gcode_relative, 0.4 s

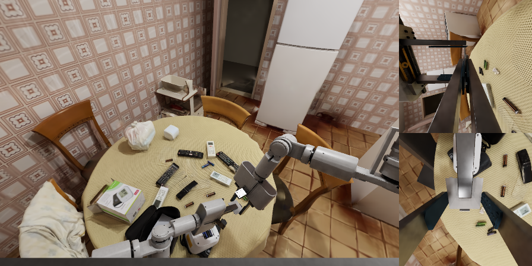R 395 -159 174, -14 31 -94, 89 46 2, 53. L 387 -142 168, 42 -84 -34, -14 31 -94, 1. Base. Camera 56 -1 879, 75 0 -66, 0 -100 0

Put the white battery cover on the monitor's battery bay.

T1 G91 G1 X0.1 Y0.4 Z-0.4 A0.0 B-0.1 C0.3 S42.9
T2 G91 G1 X0.2 Y0.2 Z-0.3 A0.0 B0.0 C0.1 S18.0
